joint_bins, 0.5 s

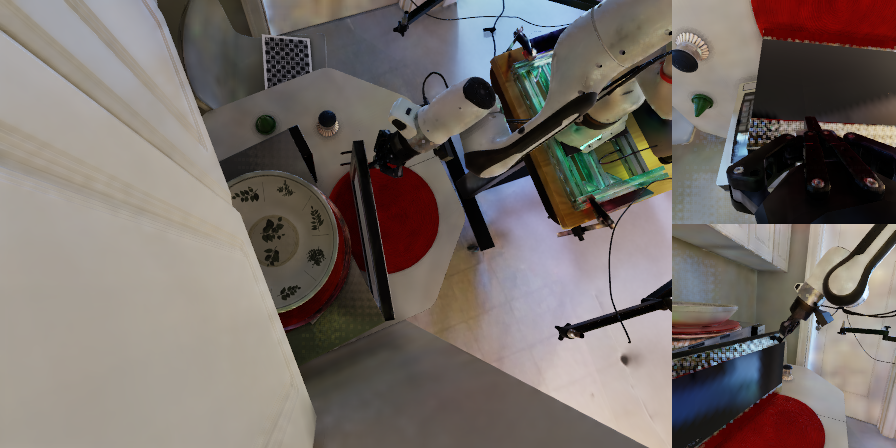R joints 0 14 -4 -134 8 181 -8, 645 -58 284, 52 -5 -85, 9 100 0, 0. Camera 842 193 1249, -5 -14 -99, -94 35 0

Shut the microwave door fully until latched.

71 162 175 173 128 123 91 0
